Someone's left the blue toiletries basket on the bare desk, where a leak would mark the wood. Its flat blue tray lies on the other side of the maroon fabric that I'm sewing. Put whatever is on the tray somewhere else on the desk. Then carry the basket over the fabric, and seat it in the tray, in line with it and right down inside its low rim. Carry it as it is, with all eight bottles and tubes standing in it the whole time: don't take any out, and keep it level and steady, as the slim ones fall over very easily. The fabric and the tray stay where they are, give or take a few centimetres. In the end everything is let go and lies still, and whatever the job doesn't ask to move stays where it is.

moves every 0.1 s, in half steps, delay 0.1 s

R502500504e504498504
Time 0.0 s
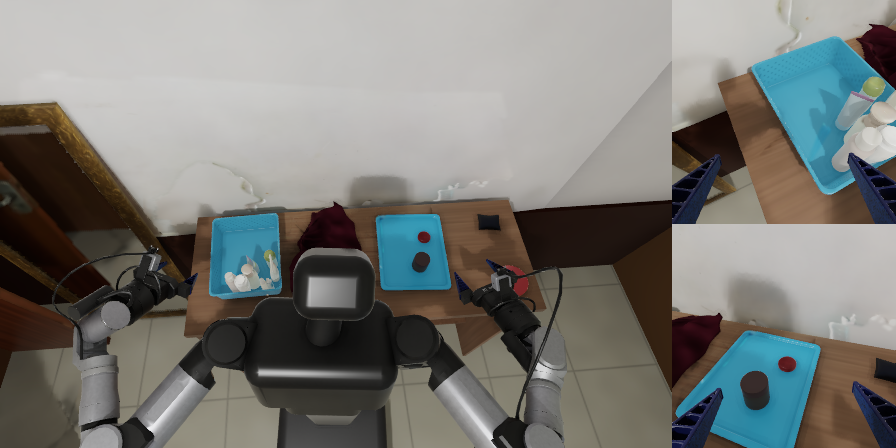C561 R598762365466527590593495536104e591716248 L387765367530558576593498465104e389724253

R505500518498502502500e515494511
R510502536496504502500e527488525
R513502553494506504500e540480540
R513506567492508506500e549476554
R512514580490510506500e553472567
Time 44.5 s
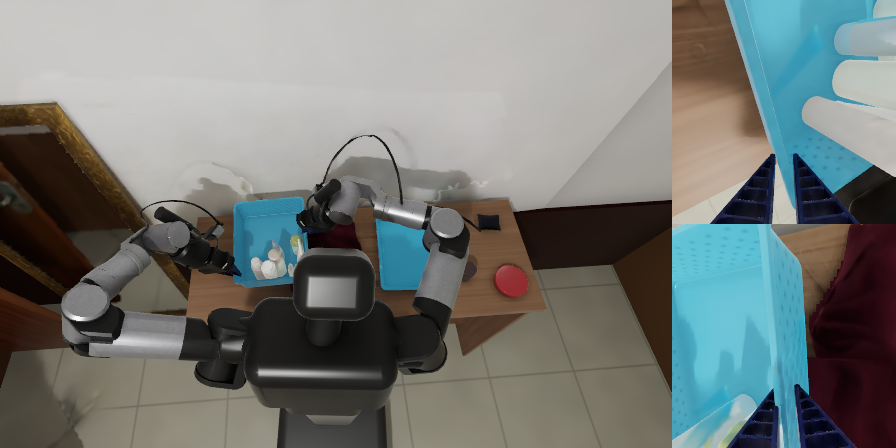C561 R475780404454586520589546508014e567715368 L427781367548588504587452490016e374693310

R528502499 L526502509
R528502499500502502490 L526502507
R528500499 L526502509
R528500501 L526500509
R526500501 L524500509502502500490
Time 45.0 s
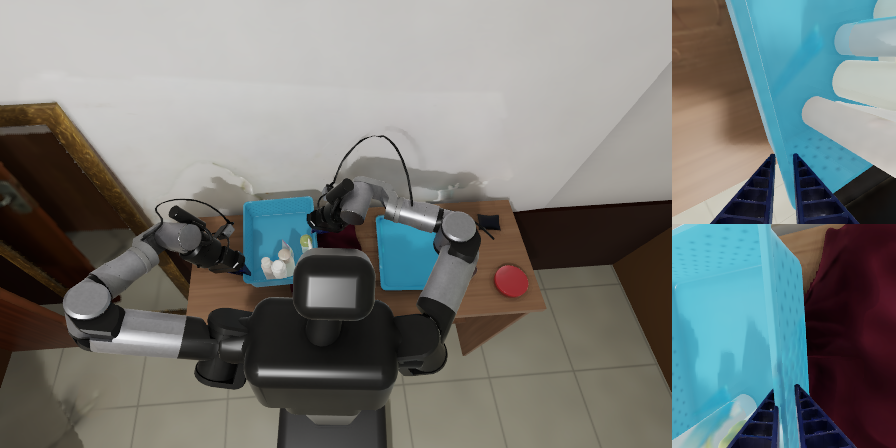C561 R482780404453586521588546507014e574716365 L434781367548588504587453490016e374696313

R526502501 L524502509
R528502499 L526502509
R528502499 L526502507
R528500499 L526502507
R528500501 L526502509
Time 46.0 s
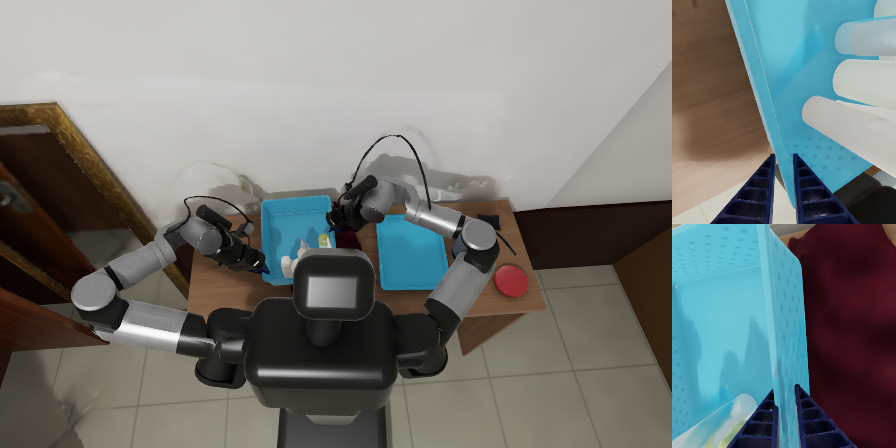C561 R497780405453586521588546506014e585715359 L448781368548588503587453489016e373704321

R530502499 L527500511
R530502499 L527500511
R530502499 L527500511
R530502499500502500490 L528502509
R530502499 L529502511
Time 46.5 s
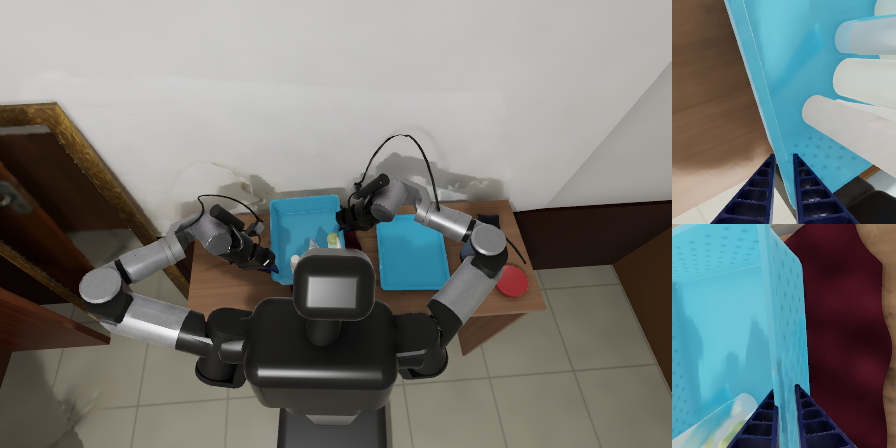C561 R504780405453586521588547506014e590715356 L455781369548588503587453488016e373708328

R528504499 L526502509
R528504499 L526500509
R530504499 L528500509
R530502499 L529500511
R530504499 L529502511502502500490
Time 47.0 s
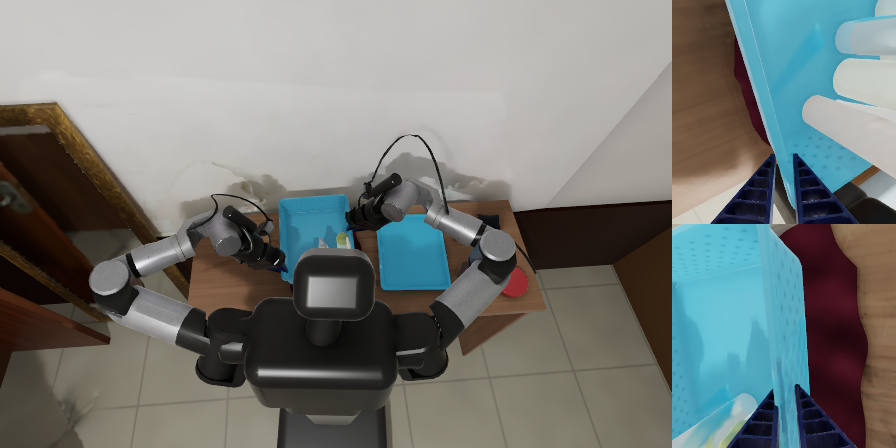C561 R511780406453586522588547506014e594715352 L462781369548588503587453488016e375713334

R532504498498502498490 L529502511
R532504498 L529500511
R532502500 L529500513
R530504499 L529502513
R530504499 L529502513
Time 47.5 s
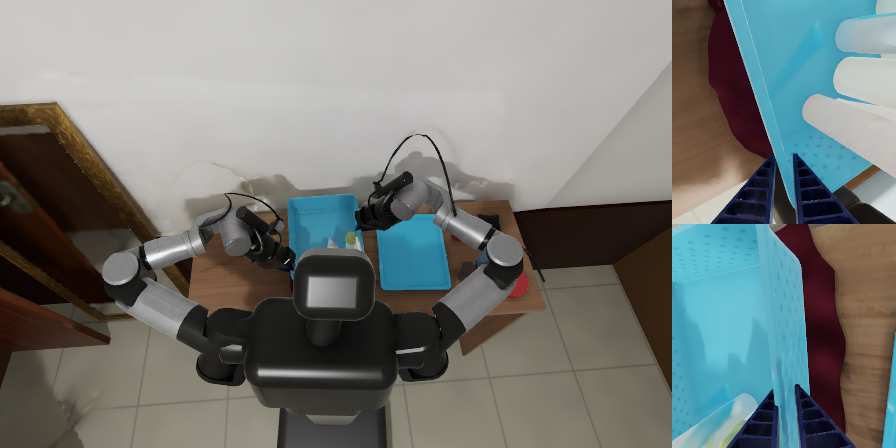C561 R519780406454586522588546506014e597714349 L469781370547588502588453487016e379716341

R532504498 L529500511
R532504498 L529500513
R532504498498502500490 L529500513
R534504498 L531500513
R534504498 L531500513
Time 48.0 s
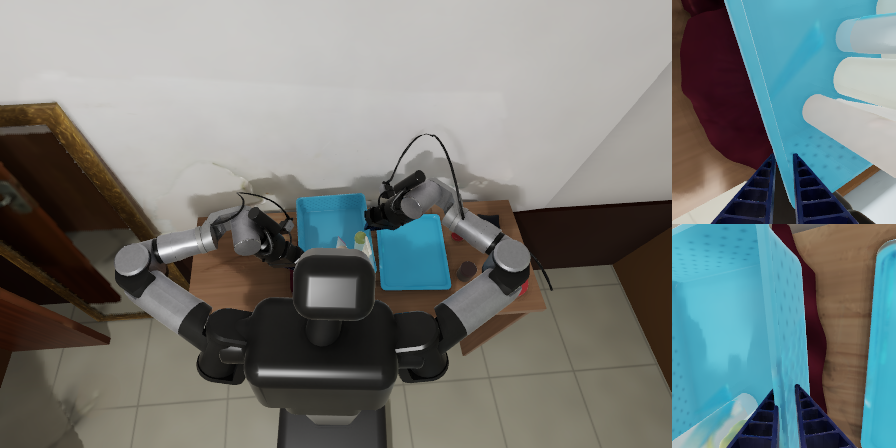C561 R526780406453586522588547506014e601714345 L477781370547588502588453487016e383719348

R532504498 L529502513502500498490
R530504499 L527502513
R532504498498504500490 L529500513
R532504498 L531500511
R532504498 L531500513
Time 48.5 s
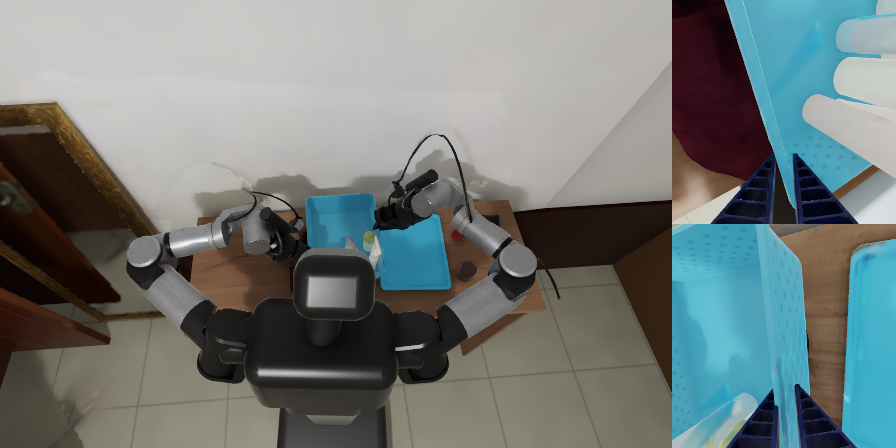C561 R533780406453586523588547505014e603713341 L483781371547588502587453486016e389721353

R532504498 L531500513
R534504498 L533500512
R534504498 L533500510
R532504498 L531500511502500498490
R532504498 L529500513
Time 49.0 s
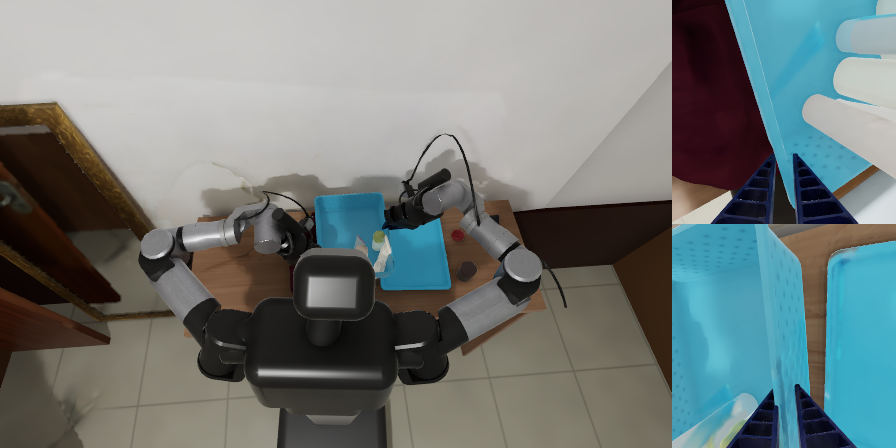C561 R540780407453585523588547504014e605713338 L491781371547588502587453486016e395722359

R532504498 L531500513
R534504496 L531500511
R534504496 L531500511
R534504498 L533500512
R534504498498504498490 L533502512
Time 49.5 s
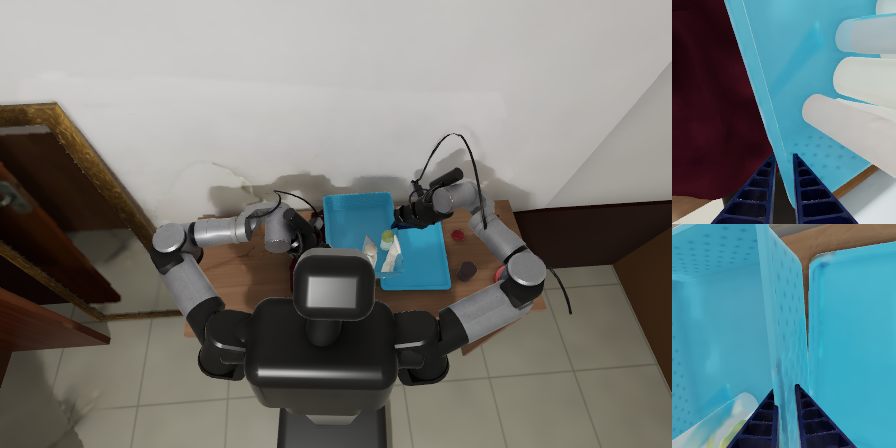C561 R548780407453585523588547505014e607712336 L498781372548588501587453485016e401723363

R534504496 L531502513502500498490
R534504496 L531500513
R532504496 L531500513
R532504496 L531500511
R532504496 L531500511
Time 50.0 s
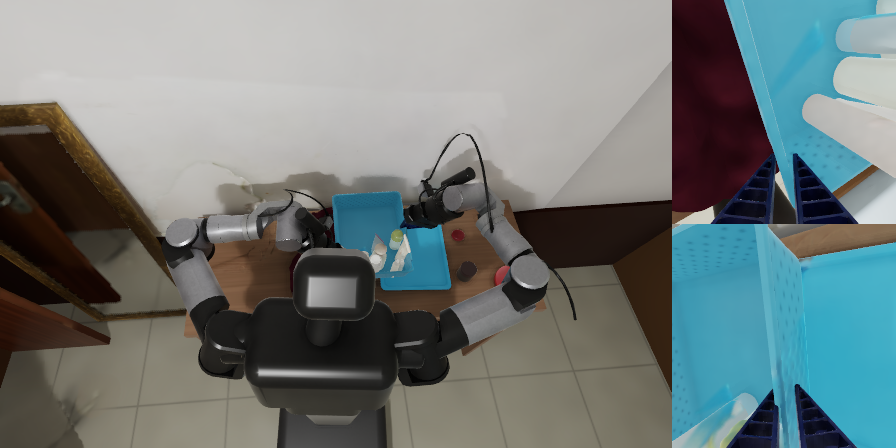C561 R555780408454586524588546503014e608712333 L505781373548588501587453485016e408724367

R534504498 L533500512
R534504498 L533500512
R534504496 L533500512502500500490
R534504496 L531500513
R534504496 L531500513
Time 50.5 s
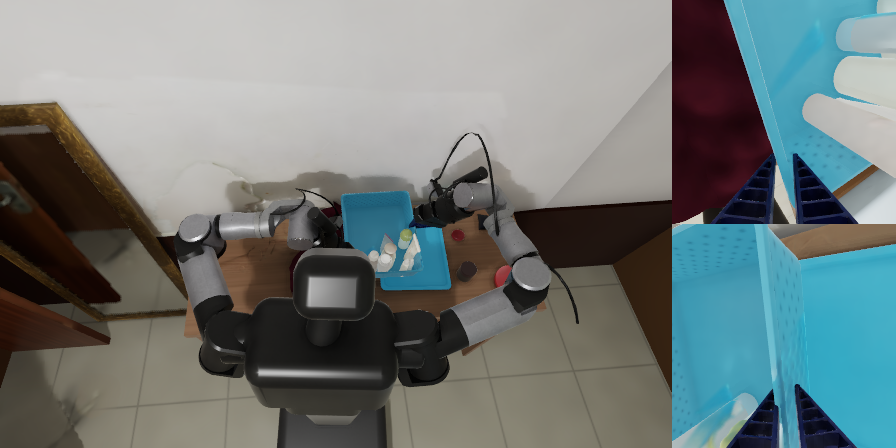C561 R562780408454586524588546504014e608712332 L512781373547588501587453484016e415724370

R532506494 L531500513
R534506494496504500490 L531500513
R534504496 L531500513
R534504496 L533500512
R534504496 L533502512
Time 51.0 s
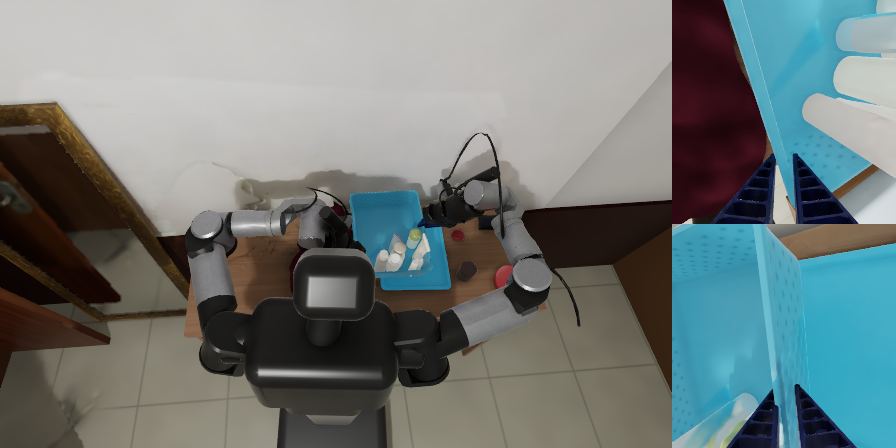C561 R570780408454586524588547502014e609712332 L519781374547588501587454484016e422724372

R534504494 L533502512
R534504496 L531502513502500498490
R532504496 L531500513
R532508496 L531504513
R532510496 L531506513
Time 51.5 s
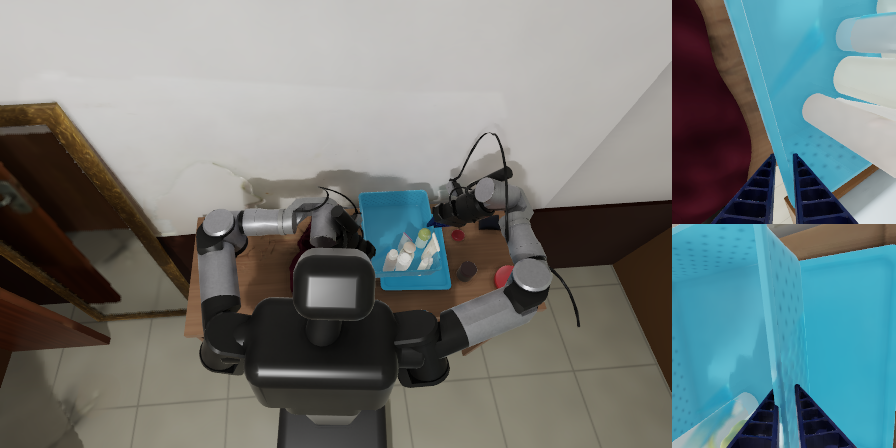C561 R577780409454586524588547502014e609713332 L527781374547588500587454483016e429724373

R530514495 L529510511
R530518495 L529514511
R530520495 L527516511
R528522495498502500490 L527518511
R528524495 L525520511
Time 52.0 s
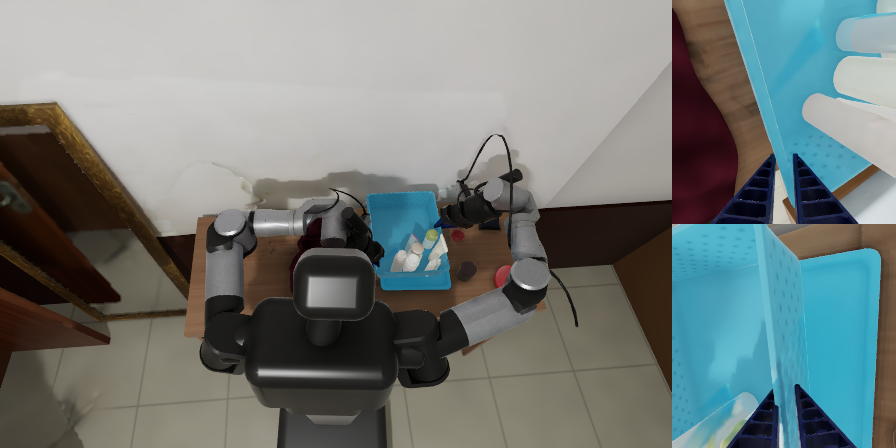C561 R584783409454586524588547502014e609714332 L533784375547588501587454483016e436725373

R528524495 L527520511
R528524495 L527518511502500498490
R526522493 L525518511
R524522493 L522518509
R524520493496502498490 L520516509
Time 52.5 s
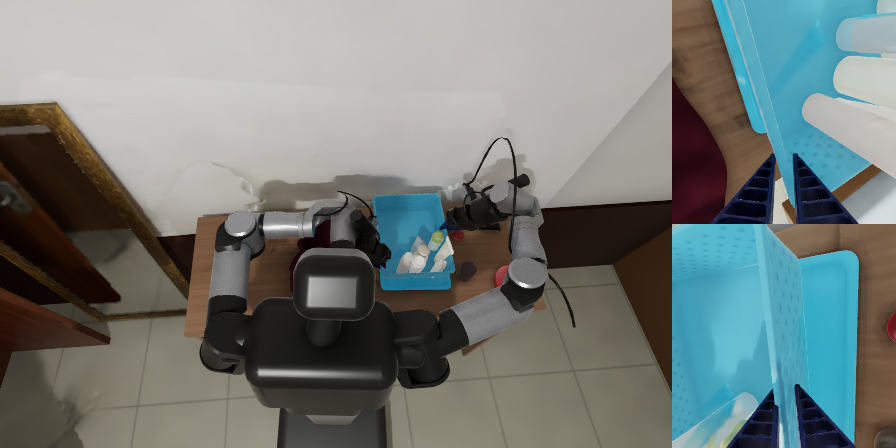C561 R589787410454585525588547502014e608717334 L539789376547588501587454483016e441728373

R520518491 L518514509
R518518491 L516514509
R516518491 L514514509
R514518491 L512514509
R512516491 L510512507
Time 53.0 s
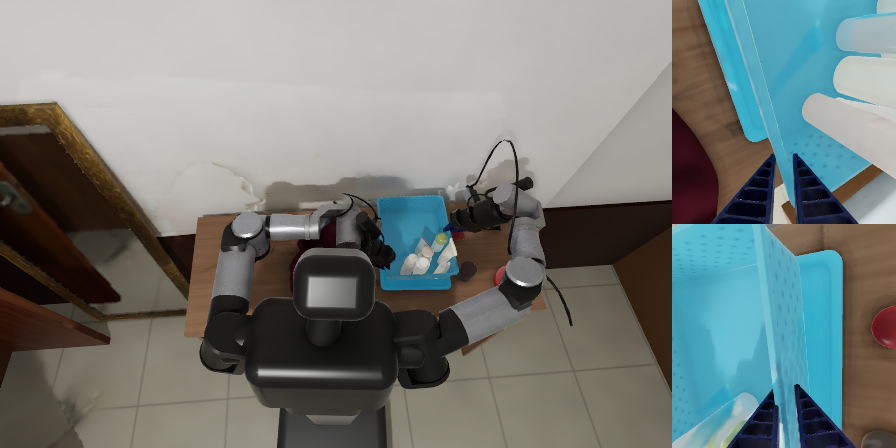C561 R593790410455586525589546501014e608719335 L542792376547588500587454483016e444729373

R508516492 L506512508
R508516492 L506512508
R508518492 L506512508
R508516492 L506512508
R508514492 L504510508
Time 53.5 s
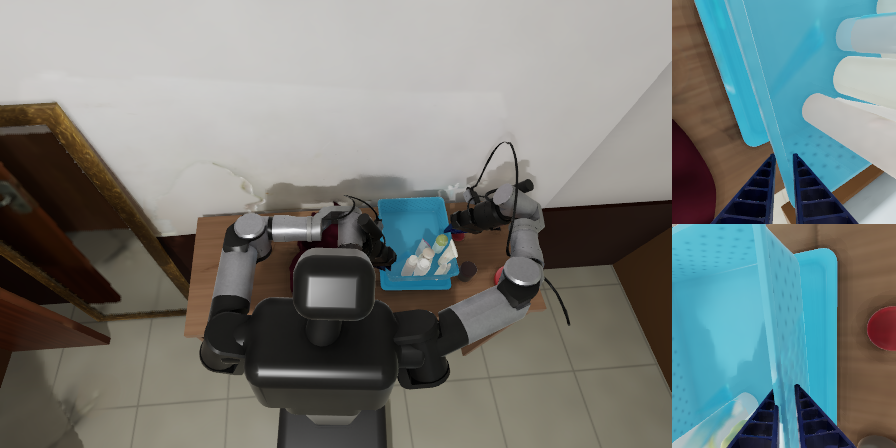C561 R594793410455586525589546501014e607720335 L543794376547588500587454483016e445730372

R508514492 L504510508
R506512492 L504508508
R506510492 L504508508
R506512492 L504508508
R506512492 L502508508
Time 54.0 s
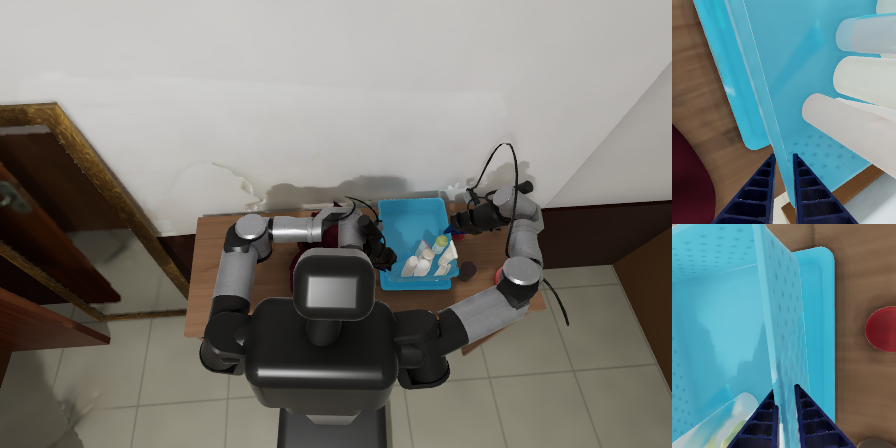C561 R594794410455586525589546501014e607721336 L543796376547588501587453483016e446731372

R504512492 L502508508
R506512492 L504510508
R506514492 L504510508
R506514492 L502510508
R504512492 L502508508
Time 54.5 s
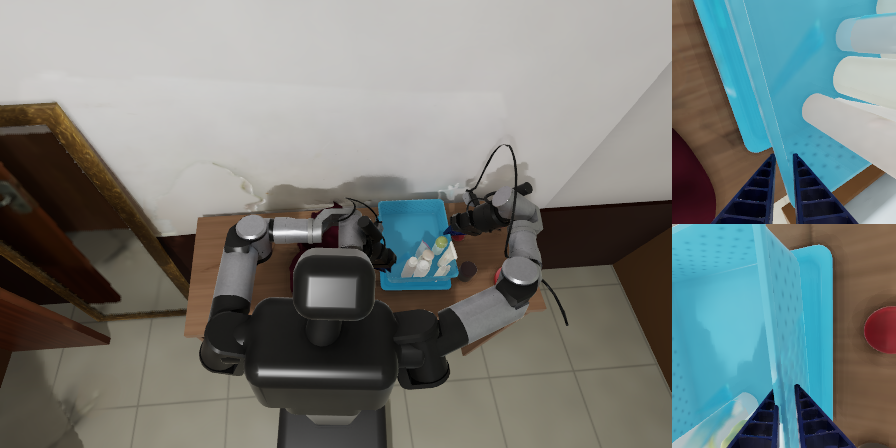C561 R594796410455586524589546501014e607722336 L543798376547588501587453483016e446732372

R506512490 L504508508
R506510492 L504508508
R504508492 L504506508
R504506492 L502504508
R504506492 L502502506
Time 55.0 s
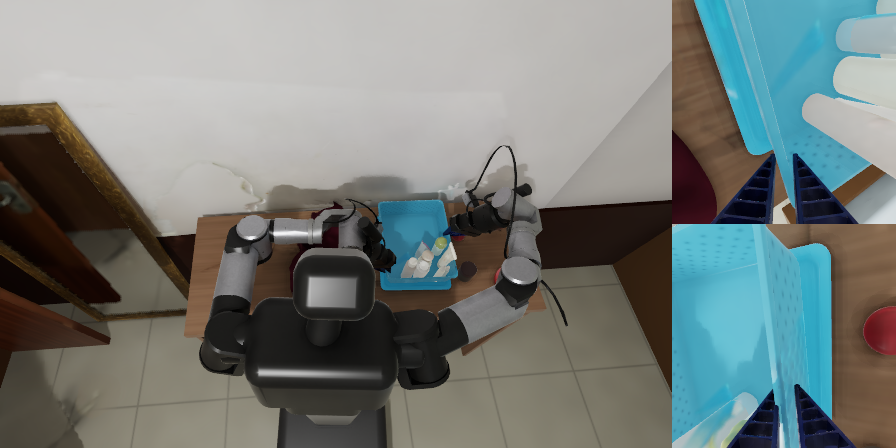C561 R594797410455586525589546501014e607722336 L543799376547588501587454483016e446733372

R504506490 L502502506
R504506490 L502502506
R504504492 L502500508
R502502494 L502500506
R500502496 L502500504
hold
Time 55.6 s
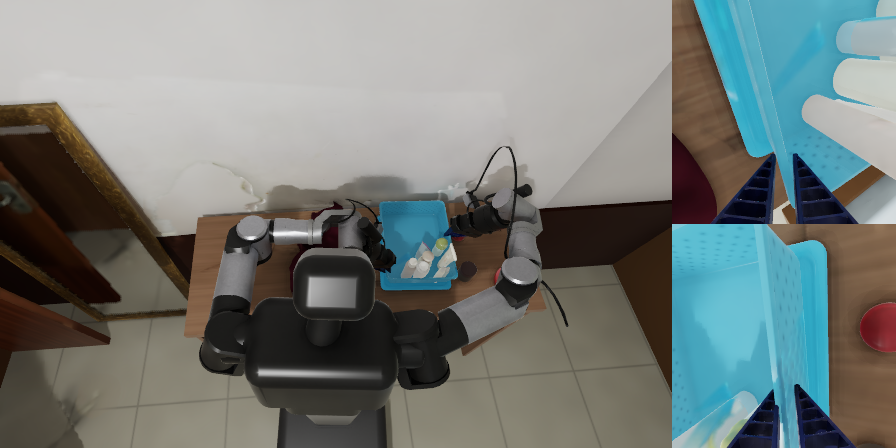C561 R595798409455586524589546501014e607722336 L543799376548588501587453483016e446733372

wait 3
R498506498498502502490 L500502502498502500490
R498510498 L500504504
R496510500496500502490 L500504502496500500490
R494510502 L500504500
R494508504496500500490 L500504500496500498490
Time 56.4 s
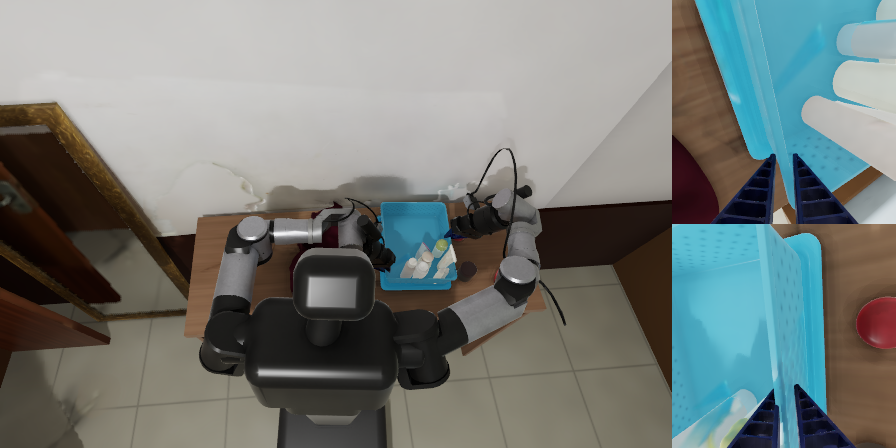C561 R595800409455586523589546499014e607723337 L543801377547588499587453483016e446734372

R494506502 L500502500
R494504504 L502502500496500498490
R494504504 L502500502
R494506504498500500490 L502502500
R496508502 L504500498496502500490
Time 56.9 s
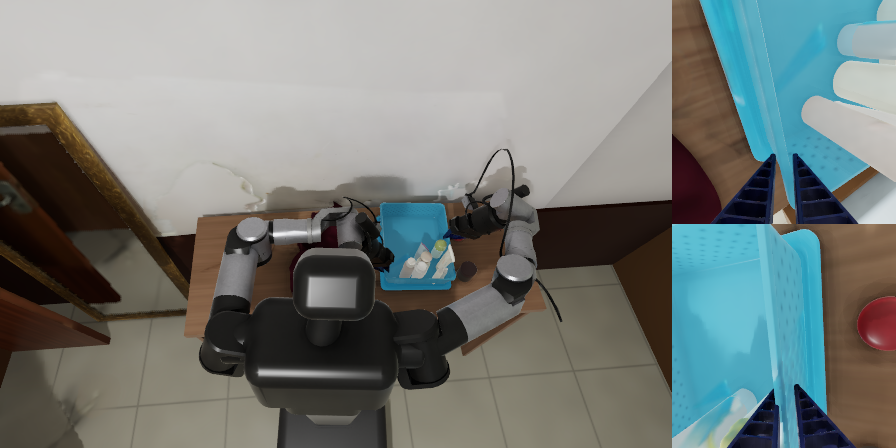C561 R595802409455587521589546498014e606725339 L542802378548588497587453484016e445735372

R496506502 L504500498
R494504502 L504500498
R494506502 L502502498
R494508502 L502504498
R494508502 L504504498
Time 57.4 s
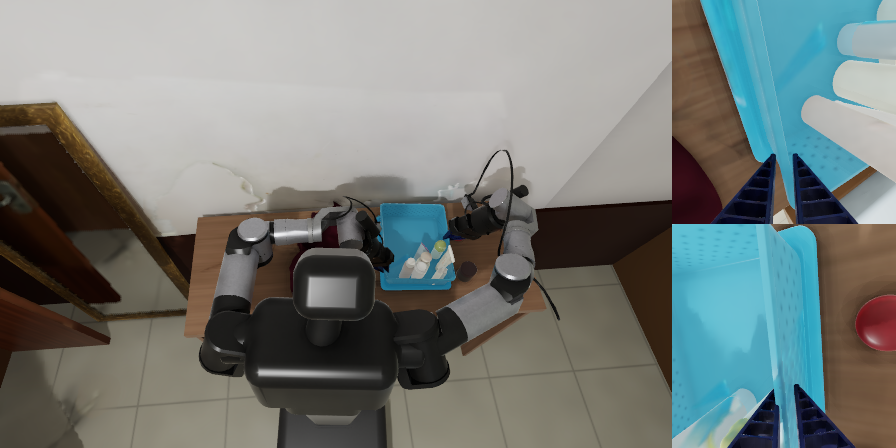C561 R595803409456587520589546497013e605725339 L542803378547588496587453484016e446736371

R496508502 L504506498
R496506502 L504504496
R494504502 L504502496
R494504502 L504500496e500490502
R494504502 L504500496e500490502
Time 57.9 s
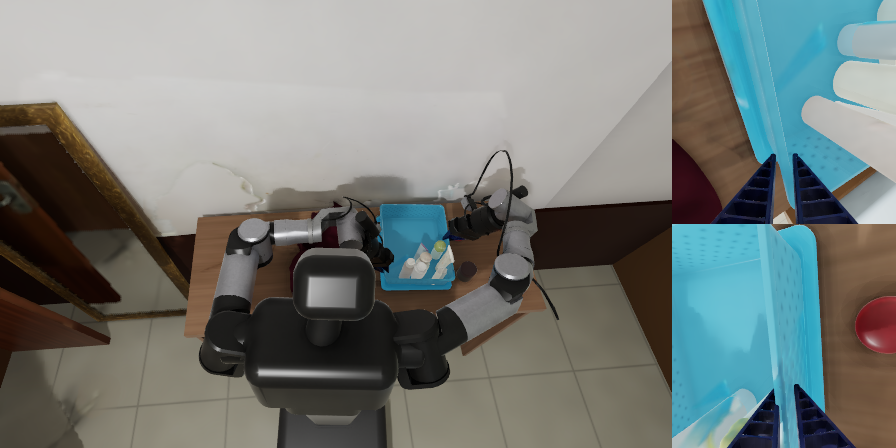C561 R595804409456587520589546497014e605726340 L543804378548588496587452485016e446736371

R494502502
R494502502
R494502502
R494502502
R496502502
R496502502
R496502502
R496502502
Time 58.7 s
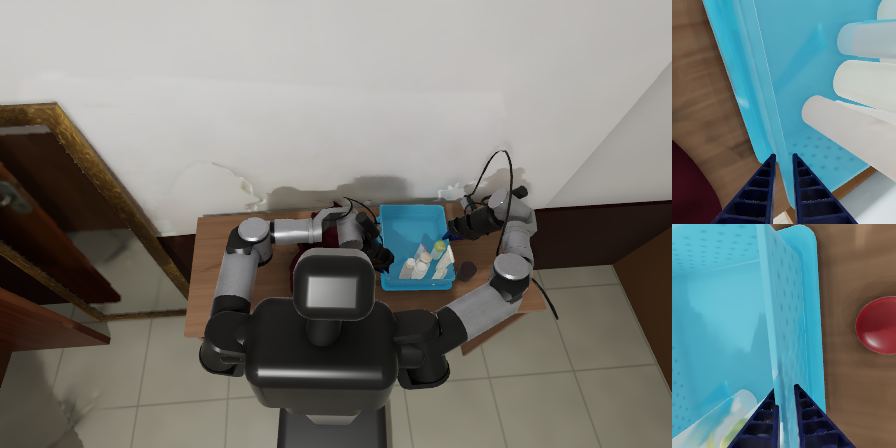C561 R595804409456587520589546497014e605726340 L543804378547588496587452484016e446735372

R496500502
R496500500
R496500500498500502517 L502498500500500498517
R496500502498500502517 L502498500500500498517
R496502502500500500513 L498500500500500500513
R506502502 L490508498
R508502500 L490508498
R506500500 L494506498
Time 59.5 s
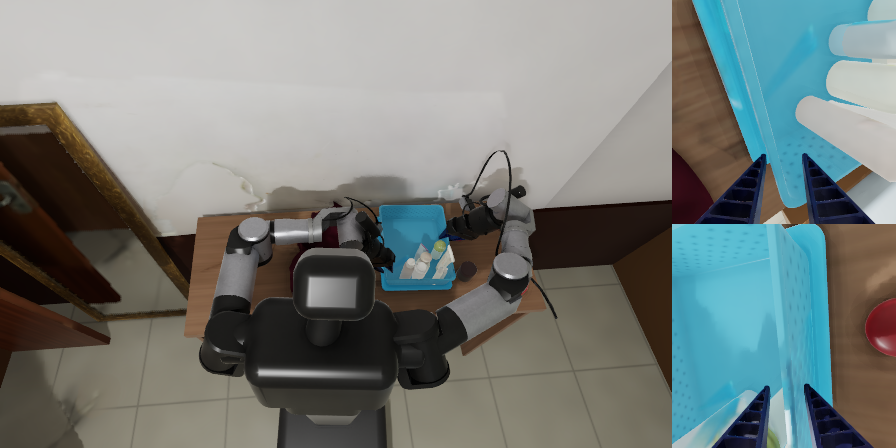C561 R594804409455587520588547497029e604726340 L544803378549587496586451484031e446735372

L496504500
R506490498 L492492500
R514478495 L486482501
R516472495 L486472501
R514472497 L488472499
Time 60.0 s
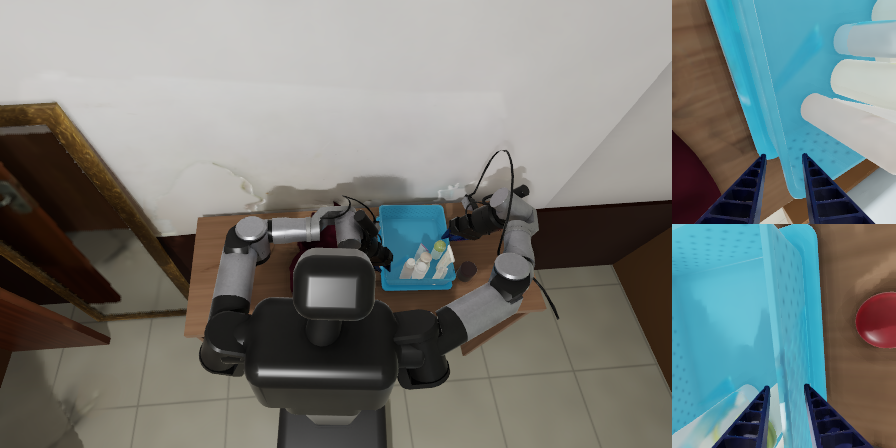C561 R596802408455587519589546496029e605725340 L541801378548588496586452484031e444734372

R514472497 L488472501
R514472495 L488472501
R512472497 L488472501
R512474497 L488474501
R512472497 L488474501
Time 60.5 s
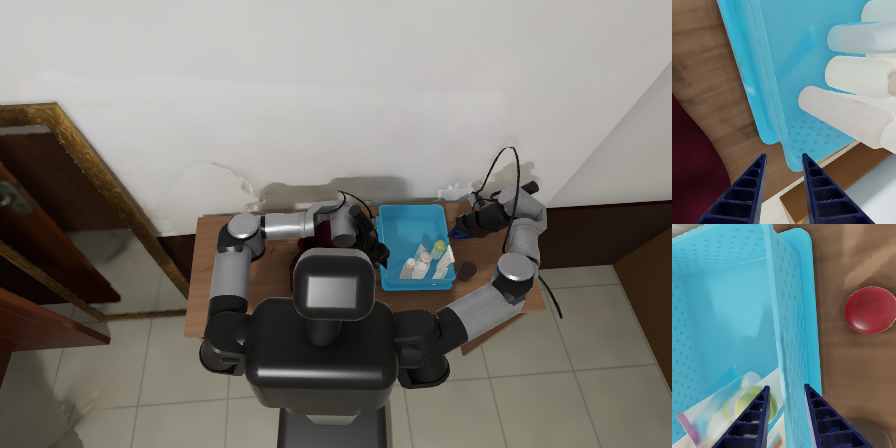C561 R599795407455587519589546496029e605722339 L538795378548588496586452484031e441730373

R514472495 L488472501
R510480498 L494480498
R504492500 L498492500
hold
hold
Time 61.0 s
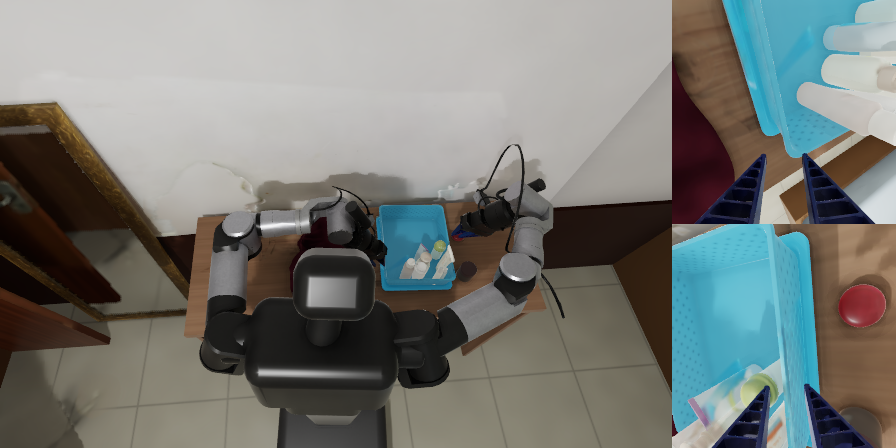C561 R601791406455587519589546496029e606721338 L536791378548588496586452484031e438728373

hold
hold
hold
hold
hold
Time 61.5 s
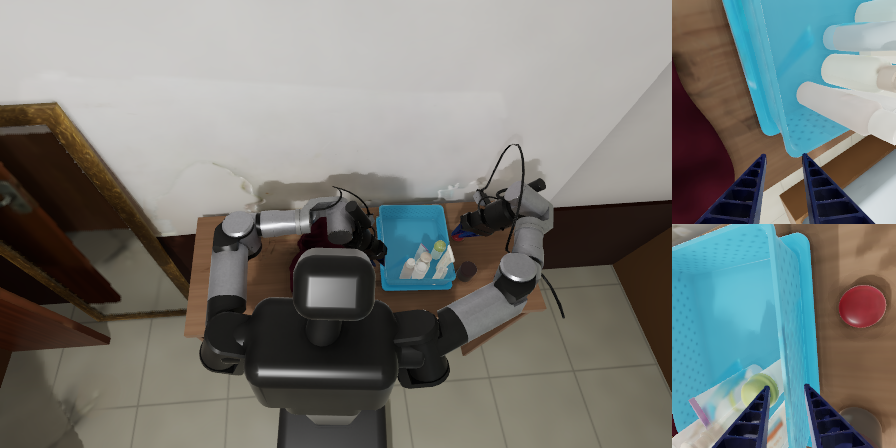C561 R601791406455587520589546496029e606721338 L536790378548588496586452484031e438728373

hold
hold
hold
hold
hold
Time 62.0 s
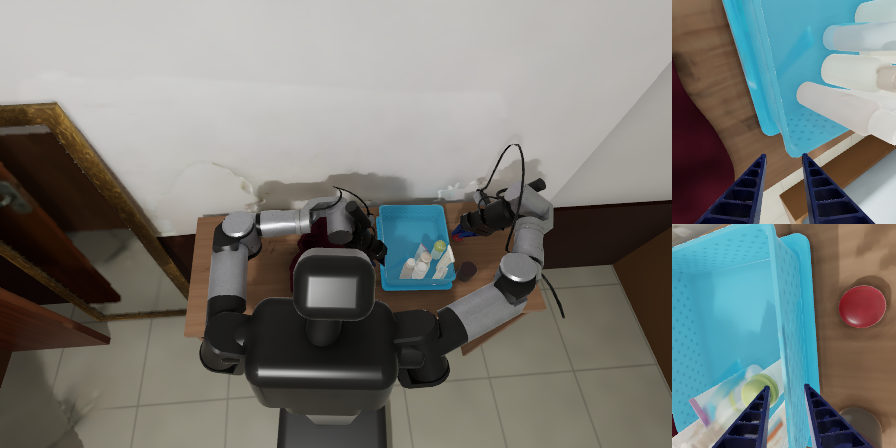C561 R601791406455587520589546497029e606721338 L536790378548588496586452484031e438728373

done
